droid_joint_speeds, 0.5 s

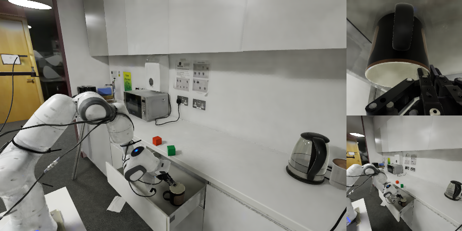R joints -14 42 3 -128 13 208 -6, 632 -165 -114, 59 -20 -79, 32 95 0, 7. Camera 48 -762 578, 66 69 -30, 73 -69 1

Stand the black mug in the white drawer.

[-0.01, 0.00, 0.02, 0.00, 0.00, 0.01, -0.01, 0.64]
